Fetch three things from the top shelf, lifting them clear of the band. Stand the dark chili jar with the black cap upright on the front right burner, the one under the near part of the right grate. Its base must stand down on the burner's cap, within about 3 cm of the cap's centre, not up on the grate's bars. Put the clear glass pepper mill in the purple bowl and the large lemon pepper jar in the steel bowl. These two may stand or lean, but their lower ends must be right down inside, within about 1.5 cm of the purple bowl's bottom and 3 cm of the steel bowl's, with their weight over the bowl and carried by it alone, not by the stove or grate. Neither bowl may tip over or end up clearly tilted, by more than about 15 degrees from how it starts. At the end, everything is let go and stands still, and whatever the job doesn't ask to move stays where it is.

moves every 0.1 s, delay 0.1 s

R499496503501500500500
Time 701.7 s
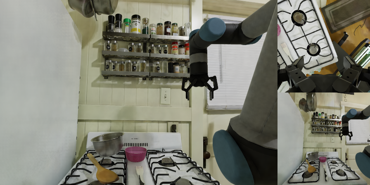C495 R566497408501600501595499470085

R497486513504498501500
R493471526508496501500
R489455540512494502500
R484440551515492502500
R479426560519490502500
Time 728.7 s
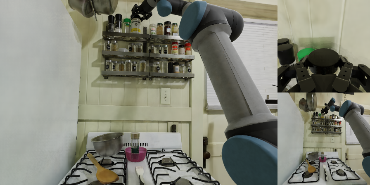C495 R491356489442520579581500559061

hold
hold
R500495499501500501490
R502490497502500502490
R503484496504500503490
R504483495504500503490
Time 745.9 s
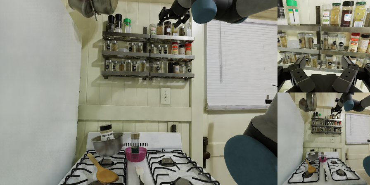C495 R535396434475515596597498525077

R502467530496503499500
R503462535494503499500
R505458539494504499500
R507457542493504499500
R508458543493504499500
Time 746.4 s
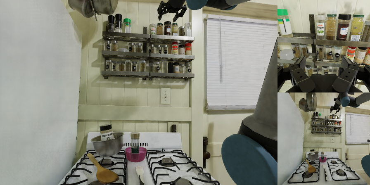C495 R537379449480523595598499520077

R510461543492504499500
R511464540493504499500
R512470538493505499500
R513475535493504500500
R513480531493504500500
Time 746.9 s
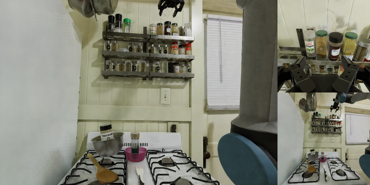C495 R542363466487534593599499514077

R513484527494504500500
R512489523495504499500
R510493519496503500500
R508496514496502500500
R505499509
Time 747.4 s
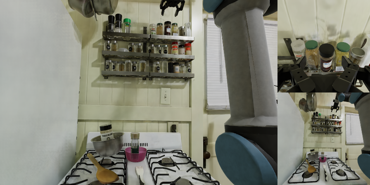C495 R547357476492541591600500509077

R503500504
R501502502
hold
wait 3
R499503506500503500474
R499506511500506500474
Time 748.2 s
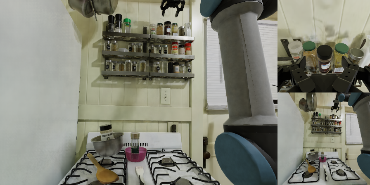C495 R547357477493542590600500508076

R498508515500508500475
R499508514500508500491
R498507513500507500500
R499507513500504500500
R499507514
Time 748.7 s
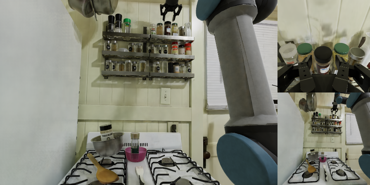C495 R547361483503543590600500497051

R500507515
R499506512
R500505509
R500503507
R500502505500500500460
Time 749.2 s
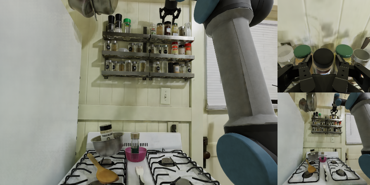C495 R547363487503542591600500497051

R499502503500500500460
R499501501500500500460
R499501501500500500460
R499501501500500500460
R499501501500500500460
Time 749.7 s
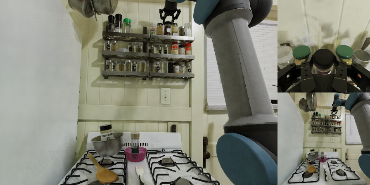C495 R547363488503542591600500497043

hold
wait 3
R500495500
R500489500
R500483499
R500483499
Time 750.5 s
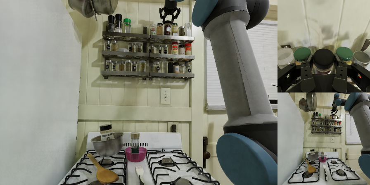C495 R547360488503542590600500497043

R500488499
R501491495502500500490
R501491490
R501491487
R501491488
